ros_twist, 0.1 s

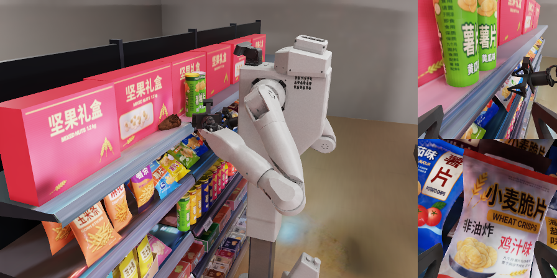R 364 -243 467, 93 2 -36, 13 -95 28, 89. L 283 137 646, 48 -88 1, -88 -48 -1, 89. Camera -360 1677 1139, 35 -87 -34, -93 -38 0

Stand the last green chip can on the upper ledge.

right_twist: {linear: {x: 0.000, y: 0.000, z: 0.000}, angular: {x: 0.00, y: 0.00, z: 0.00}}
right_gripper: {position: 0.089}
left_twist: {linear: {x: -0.002, y: 0.032, z: -0.160}, angular: {x: 0.01, y: -0.06, z: 0.04}}
left_gripper: {position: 0.090}
